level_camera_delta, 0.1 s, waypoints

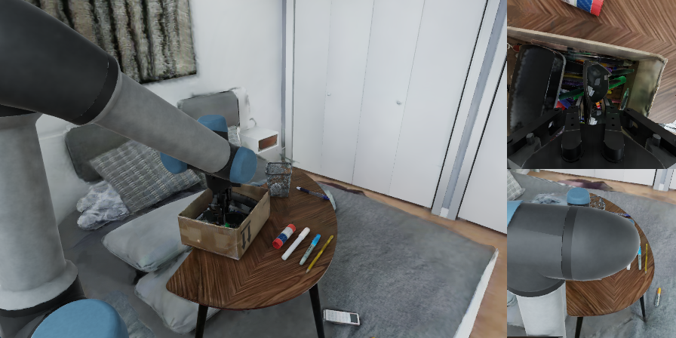R -117 512 716, 0 100 0, -26 0 -97, 29. Camera 599, -2 45 89, 100 6 0

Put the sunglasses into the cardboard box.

R500504499500500500515
